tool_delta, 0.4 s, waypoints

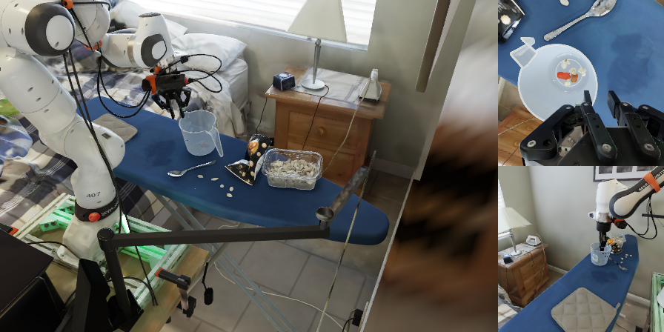R -243 778 1298, 14 99 0, -99 14 0, 29. Camera 914, 0 61 79, 100 0 0

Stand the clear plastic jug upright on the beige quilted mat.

R504501546504500499499
